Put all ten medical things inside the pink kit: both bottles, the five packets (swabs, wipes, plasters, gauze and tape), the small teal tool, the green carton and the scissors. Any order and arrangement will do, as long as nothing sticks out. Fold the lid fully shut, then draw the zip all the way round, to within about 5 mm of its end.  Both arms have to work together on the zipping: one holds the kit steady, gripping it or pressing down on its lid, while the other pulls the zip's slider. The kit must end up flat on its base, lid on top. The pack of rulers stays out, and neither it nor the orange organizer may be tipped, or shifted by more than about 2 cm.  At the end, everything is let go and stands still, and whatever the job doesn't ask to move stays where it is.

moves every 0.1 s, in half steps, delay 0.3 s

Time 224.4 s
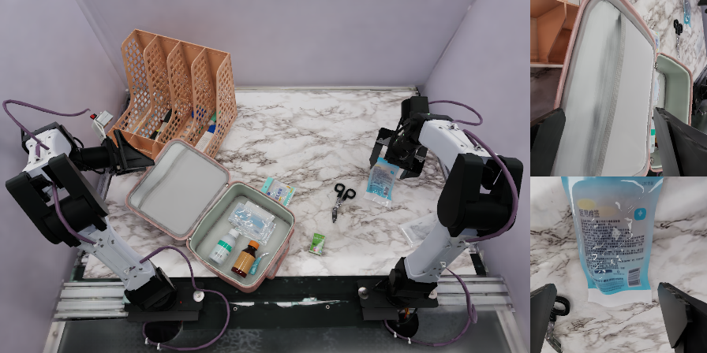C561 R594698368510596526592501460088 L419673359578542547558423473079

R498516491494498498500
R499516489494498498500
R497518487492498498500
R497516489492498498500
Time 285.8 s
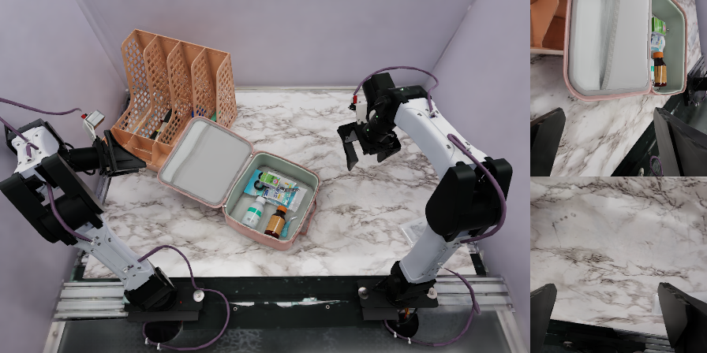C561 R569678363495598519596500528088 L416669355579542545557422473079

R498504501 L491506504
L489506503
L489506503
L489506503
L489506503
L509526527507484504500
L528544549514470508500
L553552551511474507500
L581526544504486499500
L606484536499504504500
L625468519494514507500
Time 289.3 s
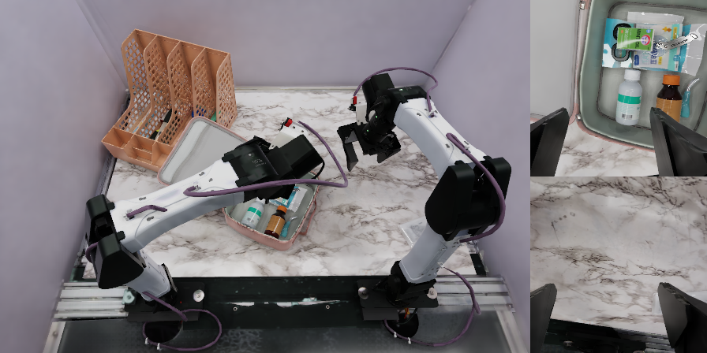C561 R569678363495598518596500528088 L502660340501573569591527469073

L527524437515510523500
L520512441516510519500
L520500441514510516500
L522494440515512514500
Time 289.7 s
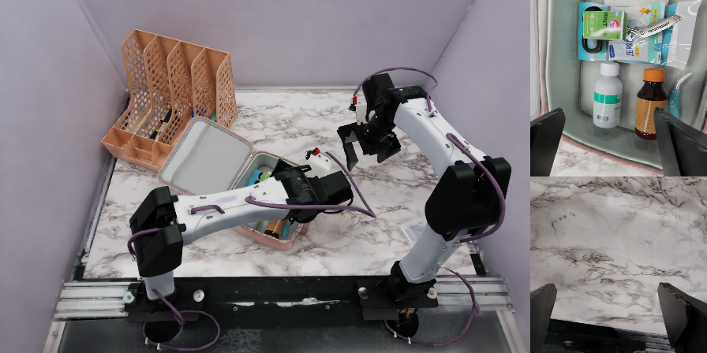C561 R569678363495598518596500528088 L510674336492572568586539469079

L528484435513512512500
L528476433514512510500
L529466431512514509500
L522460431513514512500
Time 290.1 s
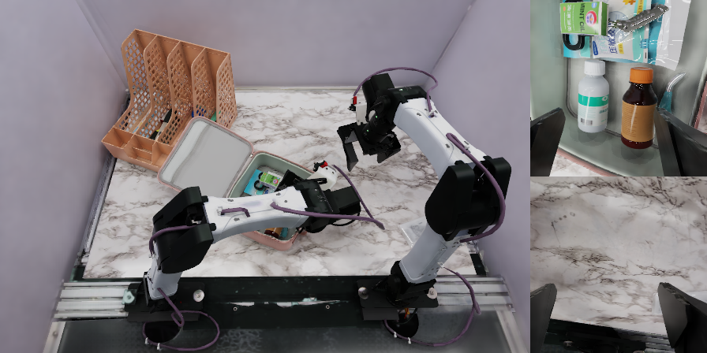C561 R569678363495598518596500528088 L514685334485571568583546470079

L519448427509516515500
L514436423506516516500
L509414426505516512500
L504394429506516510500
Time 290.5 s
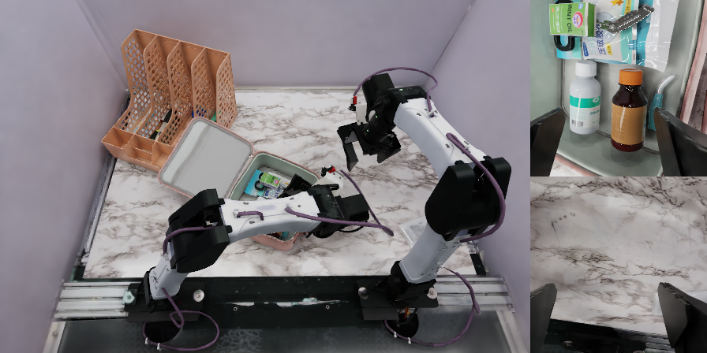C561 R569678363495598518596500528088 L517686333483569570582550471079

L505396433507516504500
L506406438506516502500
L496434435505516505500
L491448433504516507500
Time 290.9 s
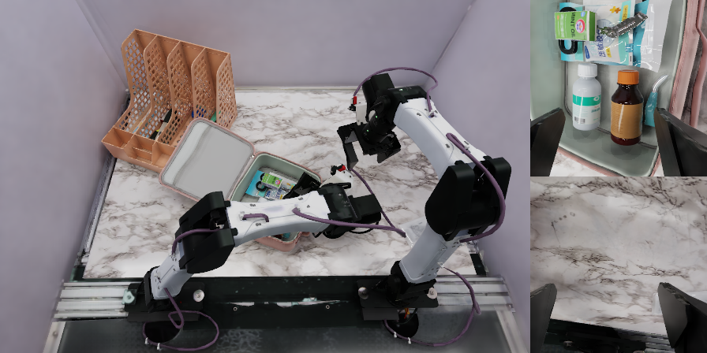C561 R569678363495598518596500528088 L522680332484569571582549471079

L489456433504516509500
L489456433504516509500
L489456433503516511500
L489456433503516511500
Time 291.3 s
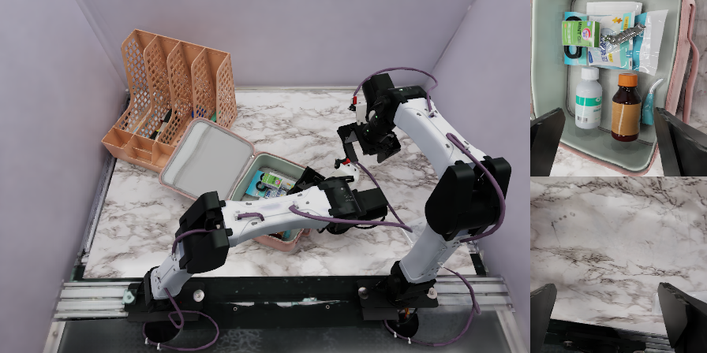C561 R569678363495598518596500528088 L524676332486569571584547472079

L488456437504514509500
L489458449504512507500
L488460468505508503500
L487468486505504503500
L488484499505500503500
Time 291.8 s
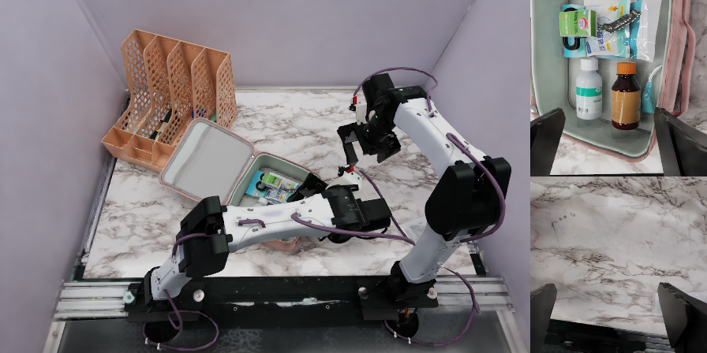C561 R569678363495598518596500528088 L524675327487569571581549467079

L493498504
L497508503
L501508502
L502510501
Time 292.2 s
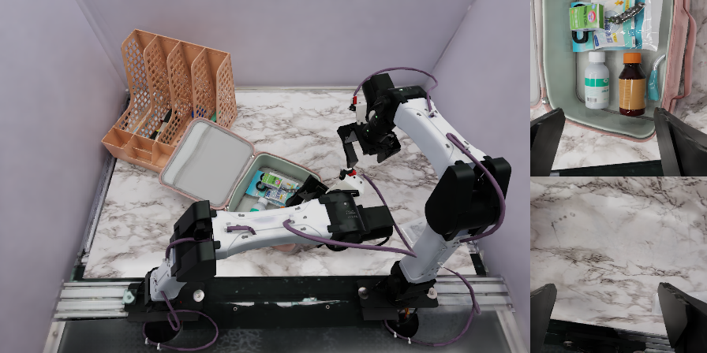C561 R569678363495598518596500528088 L522669324489567573580550467079

L502510501
L502510501
L502510501
L502510501
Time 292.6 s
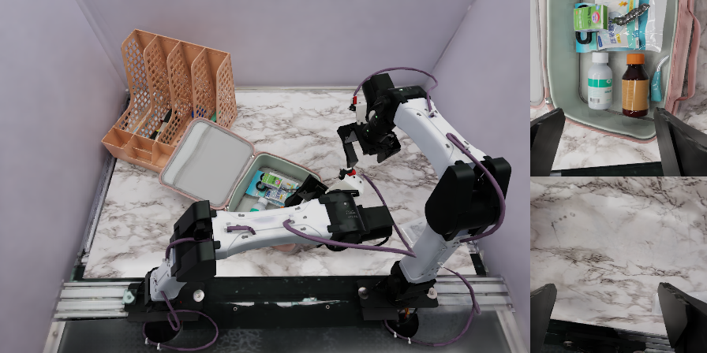C561 R569678363495598518596500528088 L522669324488567574580550467079

L502510501
L502510501
L453490512469502523500
L405470524439504544500
L388458549426502530500
L380454570425496511500
L375464560427498493500
L381458543431504478500
L381446527434510460500
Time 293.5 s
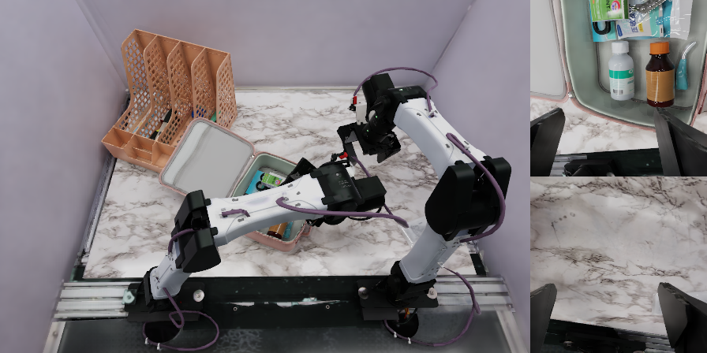C561 R569678363495598518596500528088 L516666329481575564575553461079

L378444515435514448500
L376456507438520436500
L382466502441524426500
L391474498453528413500
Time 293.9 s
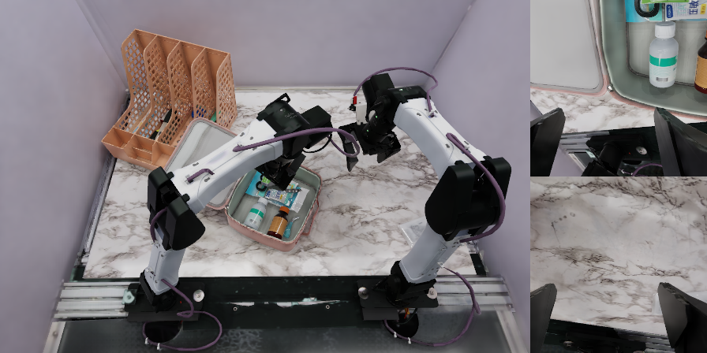C561 R569678363495598518596500528088 L492661345480592534582534454079

L399474500466528400500
L403482499485522393500
L410482503501516386500
L411492509519506387500
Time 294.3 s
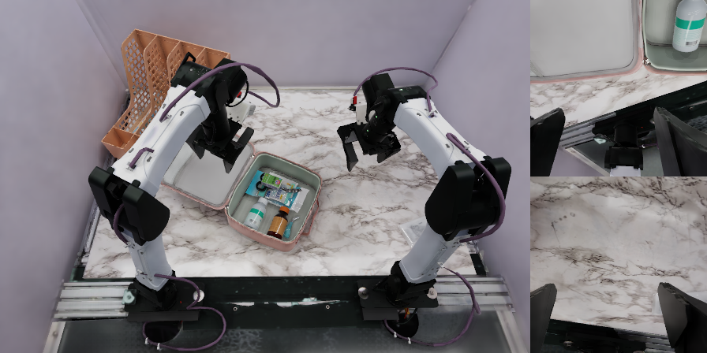C561 R569678363495598518596500528088 L466657350507599508588498452079

L412496520533498389500
L403512524540480397500
L393526530542466405500
L401548523531458421500
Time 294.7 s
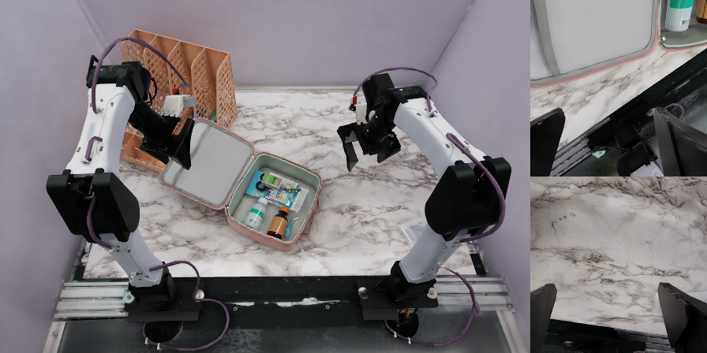C561 R569678363495598518596500528088 L442660351547588503581458459079

L407558523521456435500
L444542516519466453500
L470526513517474467500
L498502514519484476500
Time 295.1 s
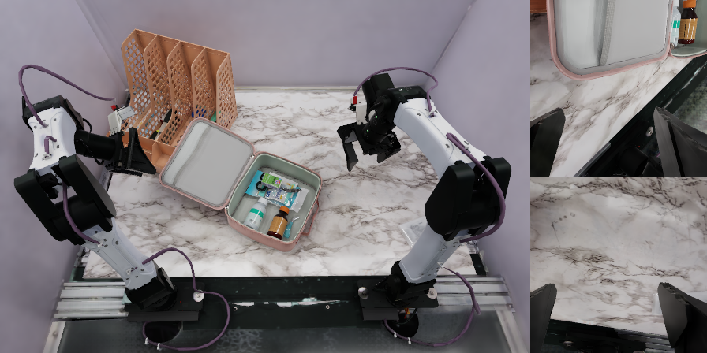C561 R569678363495598519596500528088 L420670350572565522569433473079

L508484519519488482500
L508476523521490485500
L508474523519490484500
L509472521517492484500
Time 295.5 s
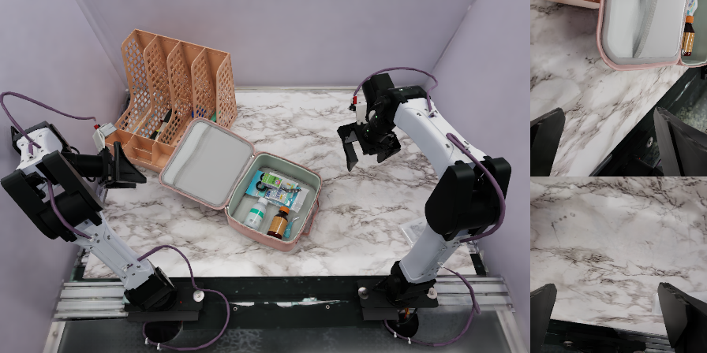C561 R569678363495598519596500528088 L414679349576558529564426481079

L509472521517492484500
L508472519516492486500
L506476516512492487500
L505480512509492490500
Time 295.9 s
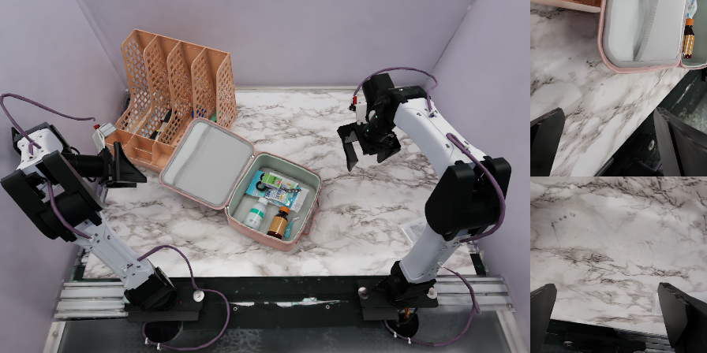C561 R569678363495598519596500528088 L414679349576557531563426479079

L502484507506494491500
L499488504503496495500
L498492499
L496498499
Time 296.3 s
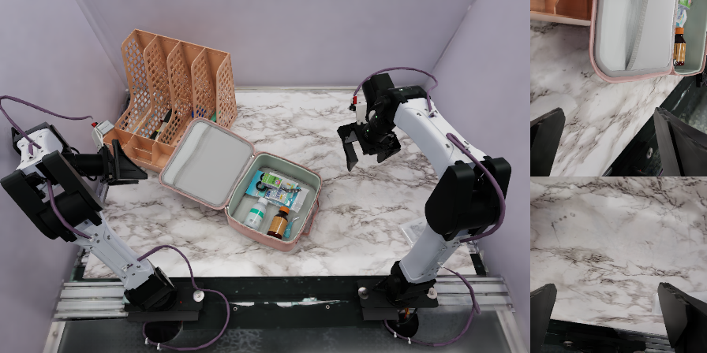C561 R569678363495598519596500528088 L415677351578552535560424477079

L494500498
L494502500
L494502500
L494502500
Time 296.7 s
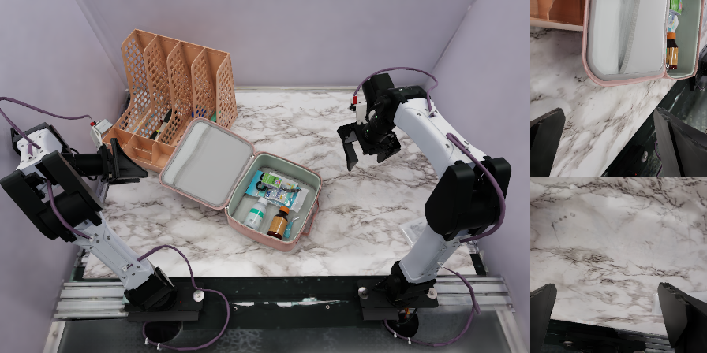C561 R569678363495598519596500528088 L416676351579549536558422477079

L494502500
L494502500
L496502501
L496502501
L496502501
L507518529505494505500
L519536555508488508500
L541548563508490508500
L565550567509496506500
L582538557506502500500
L594528545503506495500
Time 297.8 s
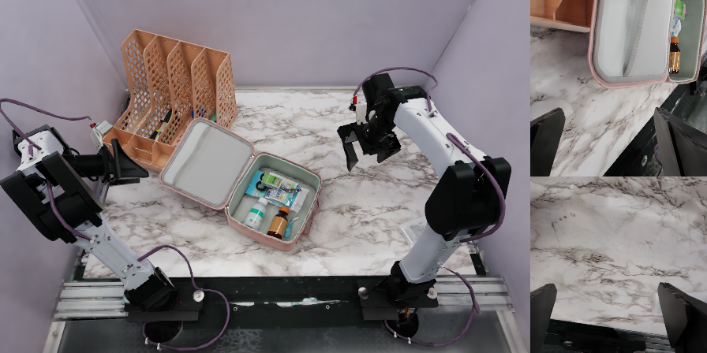C561 R569678363495598519596500528088 L415678353577551540561423480079

L589520530502506494500
L589516517500508494500
L578506504500510492500
L564500494498512491500
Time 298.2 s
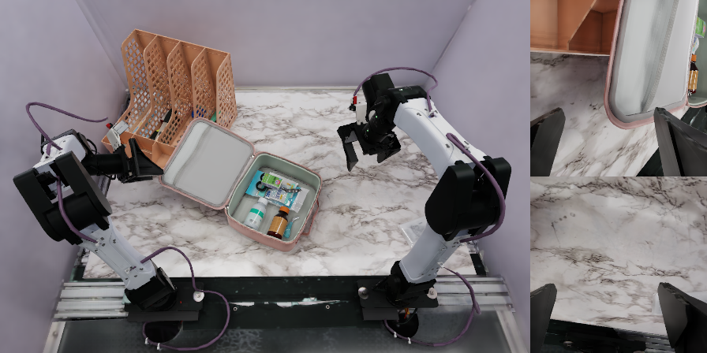C561 R569678363495598519596500528088 L422686359574553542564426480079

L551478489494510492500
L550460482489508493500
L547444486493504504500
L542434488496502514500
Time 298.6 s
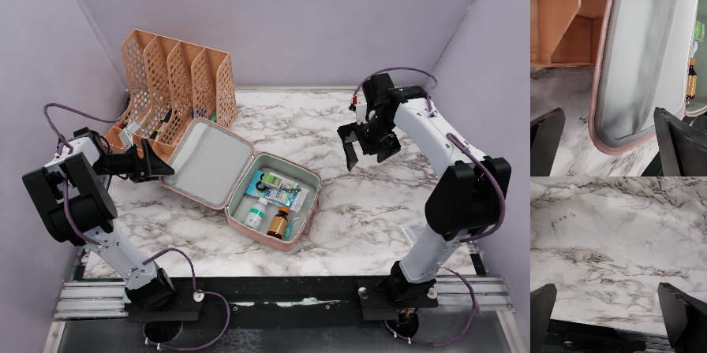C561 R569678363495598519596500528088 L428687360575552541563425480079

L548416490501500529500
L553408487502498540500
L562404483504496547494
L567404481508494550494
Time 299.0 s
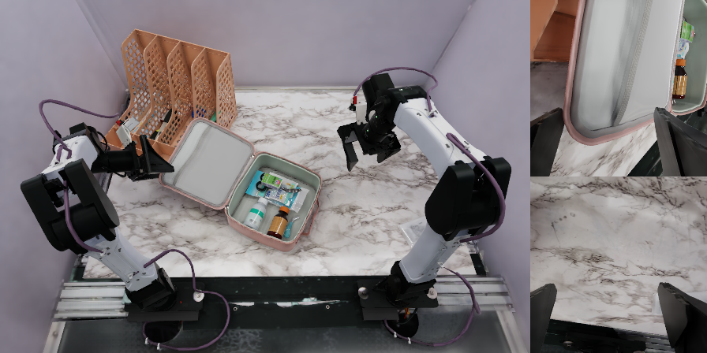C561 R569678363495598519596500528088 L430680359573554542565427481079

L570416477507490552491
L570426477507486552495
L571434475509482554493
L568438477512480555495
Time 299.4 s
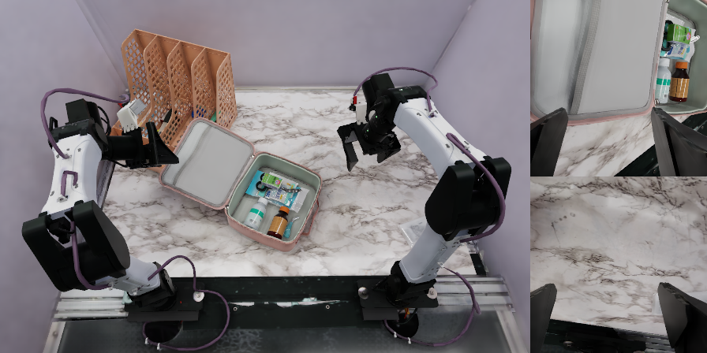C561 R569678363495598519596500528088 L437663356559564548580445476074

L570442479516478556492
L569446481520476557495
L578454479524476556500
L585460477527478555500
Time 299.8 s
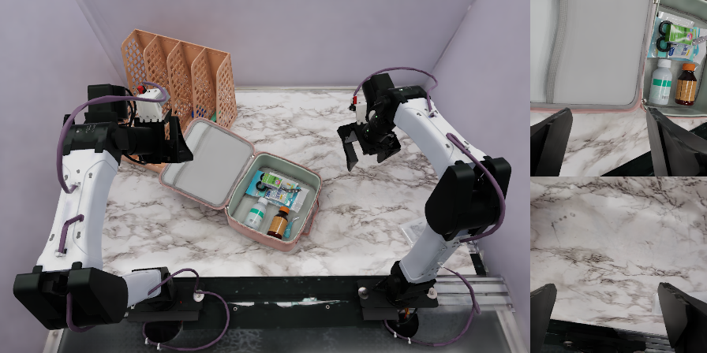C561 R569678363495598519596500528088 L450650351541572555591468474065

L594476471527482548500
L598486472526484544500
L604510474521486539500
L610526473517488536500
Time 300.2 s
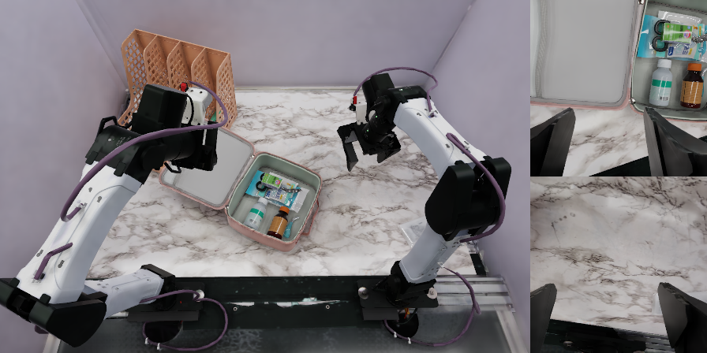C561 R569678363495598519596500528088 L466642345525574563595494470062

L609540473517490531506
L607546470519492530506
L603554469520492528510
L603560469522494526506
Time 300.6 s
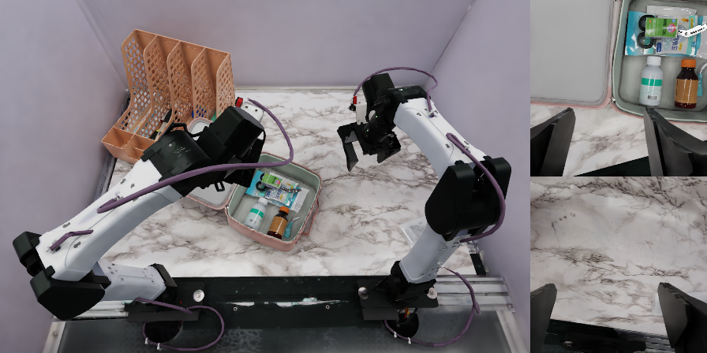C561 R569678363495598519596500528088 L485645338513574566593513467062

L594572471522494526509
L586580473521496528505
L571580473520498526506
L562574475521500524500
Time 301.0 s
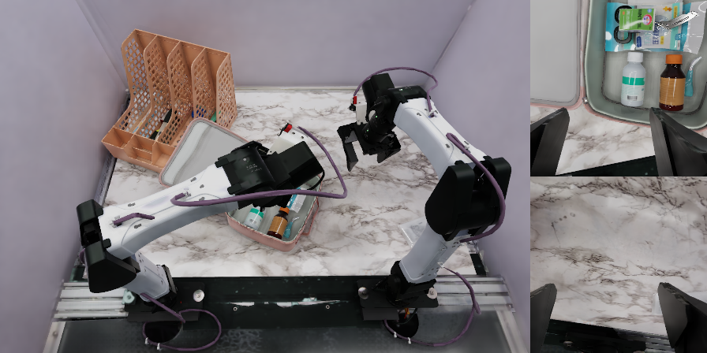C561 R569678363495598519596500528088 L500656333503575567590528466073

L549560480522502520500
L542550482520502518500
L540542484521502516500
L538538481519502513500
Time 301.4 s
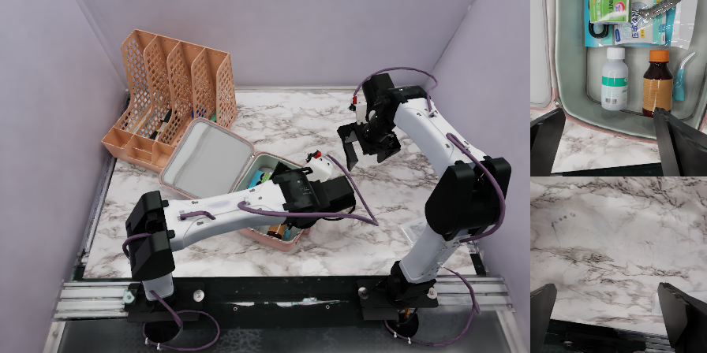C561 R569678363495598519596500528088 L510671330491574567585541466079

L542528476518504511500
L543518472518506509500
L545510471517506507500
L541506471516506508500
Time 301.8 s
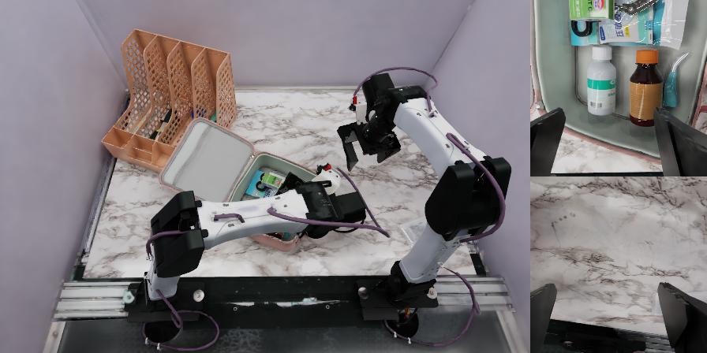C561 R569678363495598519596500528088 L514679328486573567582547467079

L528490472517506513500
L518474472516508517500
L511448476517508515500
L508428479515508512500
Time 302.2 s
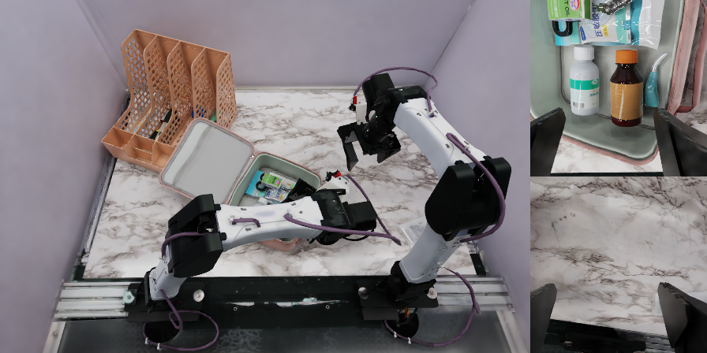C561 R569678363495598519596500528088 L519682326485572567582547467079

L514434485517508505500
L520448489518506501500
L516476488517506505500
L512488487517506507500
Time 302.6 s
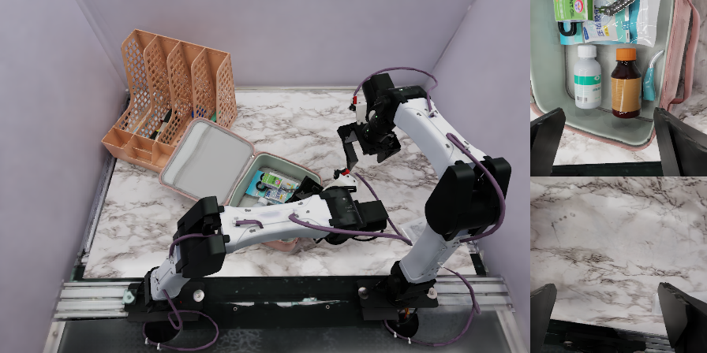C561 R569678363495598519596500528088 L522675325486572567582547467079

L510498486516506508500
L508500486516506510500
L510500486516506508500
L510500486516506508500
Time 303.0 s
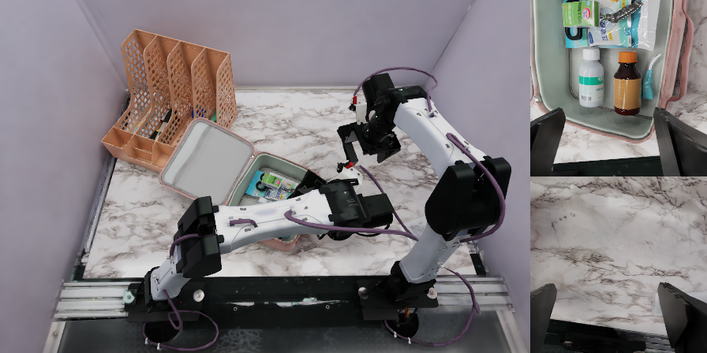C561 R569678363495598519596500528088 L523670325487572568583545467079

L512498487515506506500
L506494493514504504500
L501492504510502503500
L497492510508500500500
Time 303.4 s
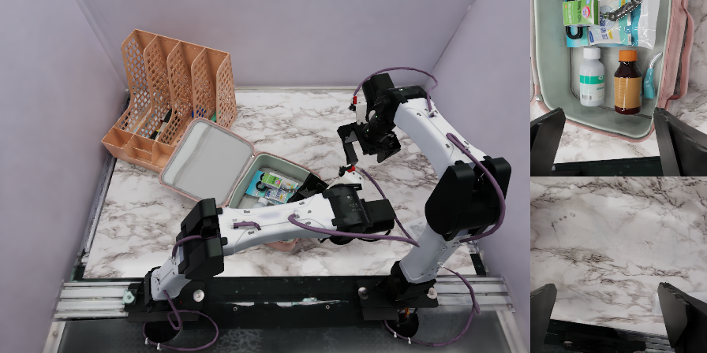C561 R569678363495598519596500528088 L524671324487571570581548467079

L496494507
L497498503
hold
hold
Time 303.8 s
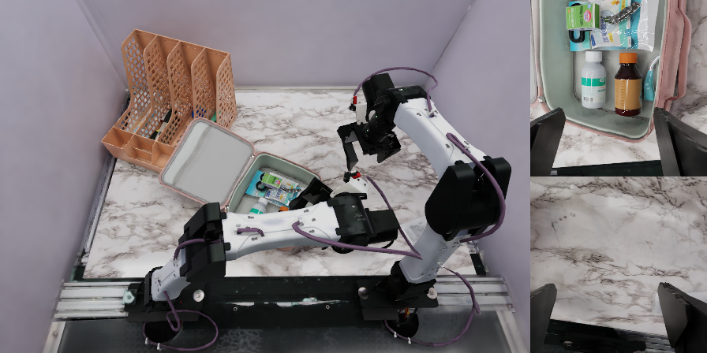C561 R569678363495598519596500528088 L525671323487567573580551468079

hold
hold
hold
L501496498
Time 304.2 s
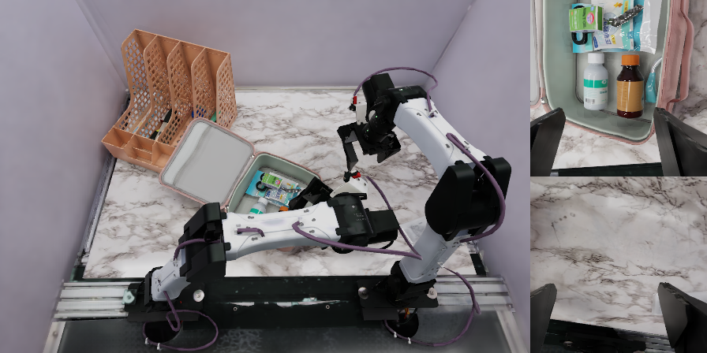C561 R569678363495598519596500528088 L524671323486566574579552468079

L501496498
L501494498
L501494498
L461476515469502515500
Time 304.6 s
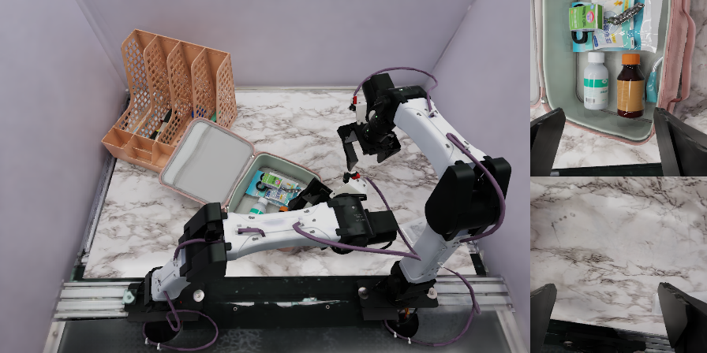C561 R569678363495598519596500528088 L524671323486566574579552468079

L421458531442502530500
L396446557431500519500
L378450577432496507500
L365472564430500498500
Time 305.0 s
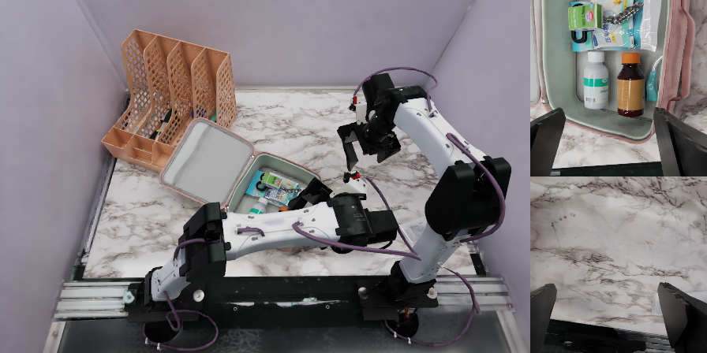C561 R569678363495598519596500528088 L524671323486566573579552467079

L370474544428506489500
L374480529430512475500
L378482524431516465500
L380488516435522450500
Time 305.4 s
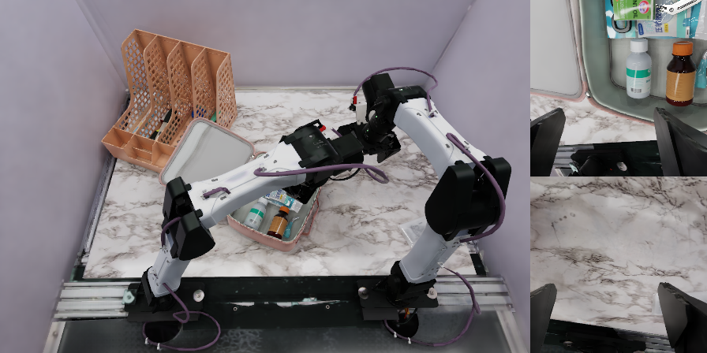C561 R569678363495598519596500528088 L505661339480585549581542459079

L387486514440526437500
L388492508451528421500
L394492509460528407500
L399502508477526399500
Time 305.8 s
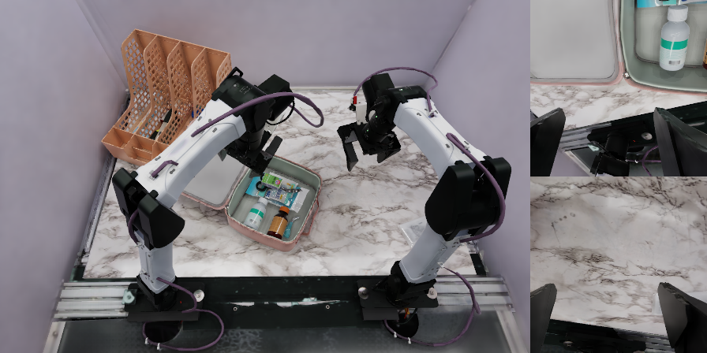C561 R569678363495598519596500528088 L481656347493597523586517453079

L407502517493520393500
L407516517508510390500
L406518527523500390500
L396536526529482398500
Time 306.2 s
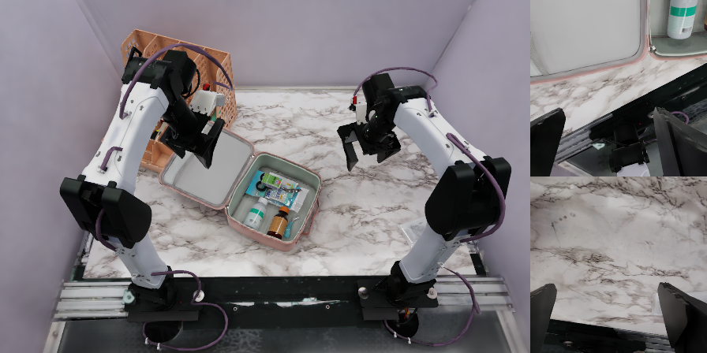C561 R569678363495598519596500528088 L455655351528596506586478454079

L386548532533466405500
L394568524521460421500
L400578525513456433500
L430568531514464454500
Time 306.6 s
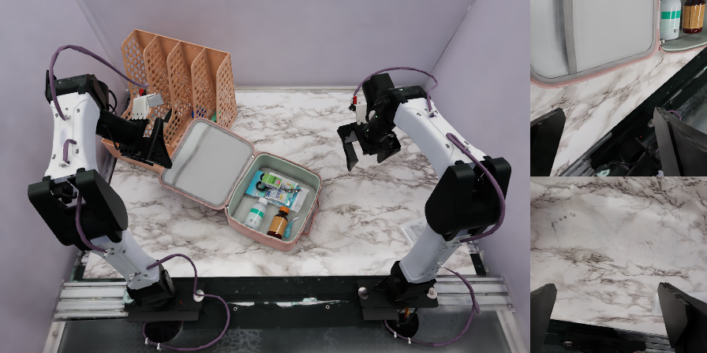C561 R569678363495598519596500528088 L432661351563576516575446461079

L451556537519470468500
L500544554518478478500
L534540569515482481500
L564540571511486480500
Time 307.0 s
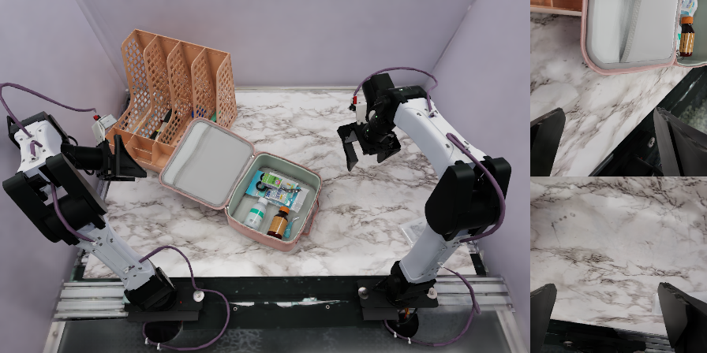C561 R569678363495598519596500528088 L414674350574560531567430476079

L581530571511490482500
L582514559513492483500
L574502550513494483500
L565494536509494480500
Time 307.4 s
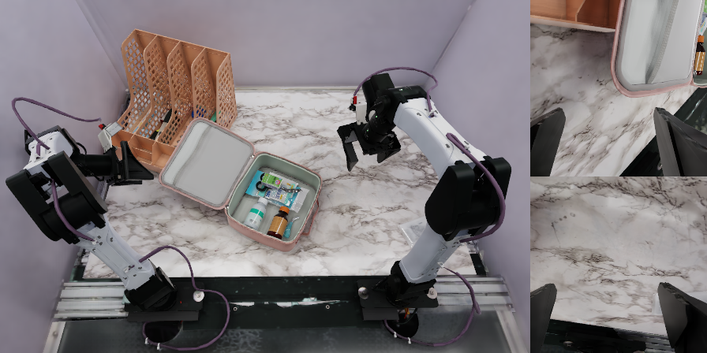C561 R569678363495598519596500528088 L418684354573558536567428480079

L566490526506496479500
L560478510504500478500
L556464500504502478500
L539462502507502481500
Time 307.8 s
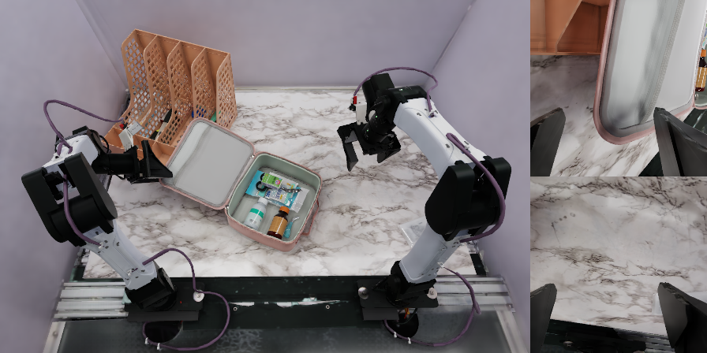C561 R569678363495598519596500528088 L428688358573558537567429480079

L529468501507502481500
L527468501505500483500
L529466499500500484500
L529456499503498488500
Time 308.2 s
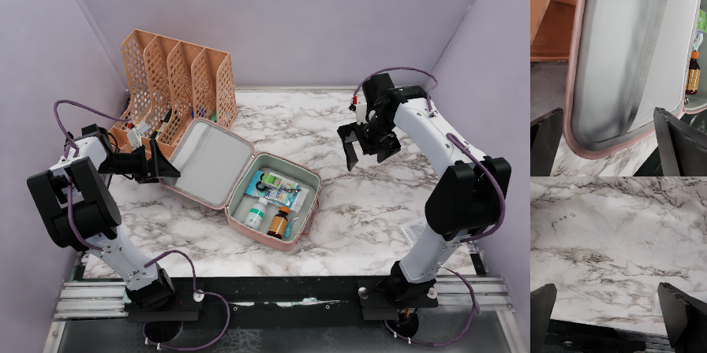C561 R569678363495598519596500528088 L433687358573558537567428480079

L529450499504500493500
L527446501509500496500
L527448499509502498500
L525462500508504494500
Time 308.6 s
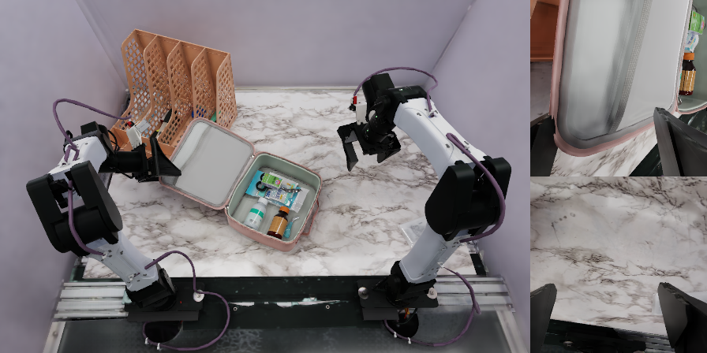C561 R569678363495598519596500528088 L434683357572558538567429479079

L523476500503504490500
L518488503499504487500
L516492502497502487500
L516492502497502487500
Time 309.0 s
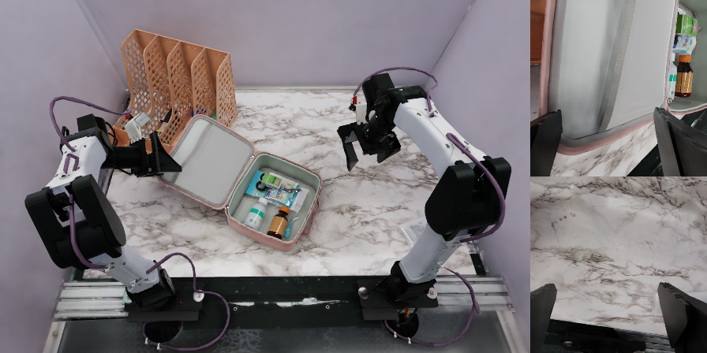C561 R569678363495598519596500528088 L436677357569559541571434476079

L516492502497502487500
L516492502497502487500
L515492504499504487500
L511492505501502490500
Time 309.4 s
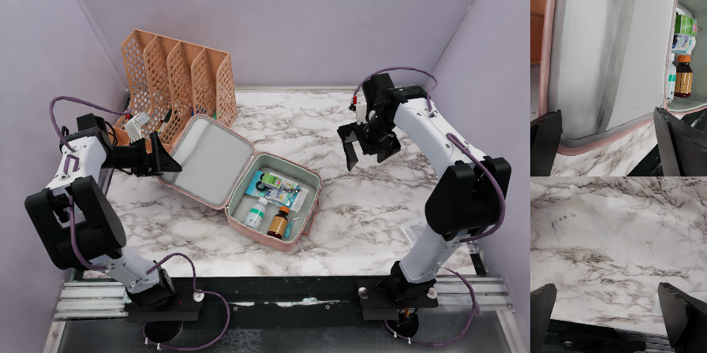C561 R569678363495598519596500528088 L436677357569559541571434476079

L509492504502502492500
L503492503
L501494502
L499496502
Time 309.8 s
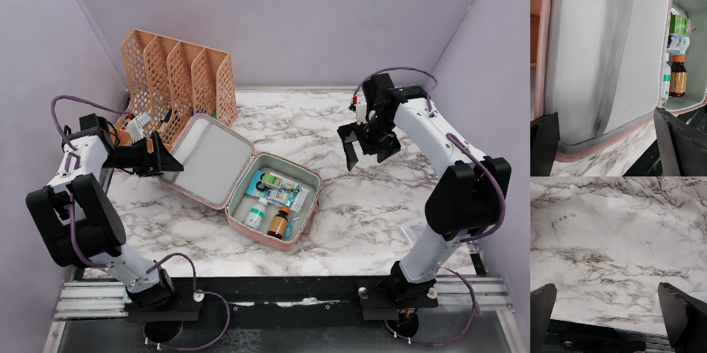C561 R569678363495598519596500528088 L437677357572557540568431476079

hold
hold
hold
L501488498499494512500
